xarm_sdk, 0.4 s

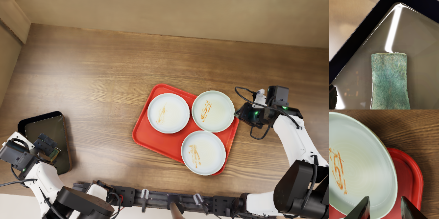R 351 -236 86, 27 33 -91, -25 -89 -39, 28. L 138 533 102, 31 53 -79, 86 -51 -1, 93. Camera 74 51 924, 31 2 -95, 9 -100 1
right.set_servo_cartesian([351.0, -235.8, 86.3, -156.5, -9.2, -19.7])
right.set_gripper_position(256)
left.set_servo_cartesian([138.4, 532.9, 101.8, -179.3, -38.0, 59.1])
left.set_gripper_position(850)

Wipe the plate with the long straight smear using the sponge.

right.set_servo_cartesian([346.0, -234.3, 38.1, -156.3, -8.3, -18.2])
right.set_gripper_position(251)
left.set_servo_cartesian([145.3, 538.9, 30.1, -180.6, -33.8, 61.6])
